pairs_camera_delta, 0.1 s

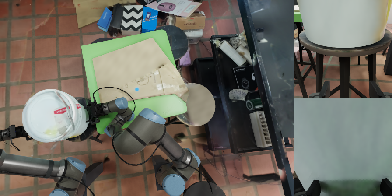R -420 117 1164, -90 27 34, -22 -96 19, 87. L -755 213 1229, 90 -15 42, 24 95 -19, 61. Camera 1227, 5 -20 -98

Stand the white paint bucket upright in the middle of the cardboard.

R: position x=-14 y=+3 z=-2 grip=-1 | L: position x=+0 y=+0 z=+0 grip=+1
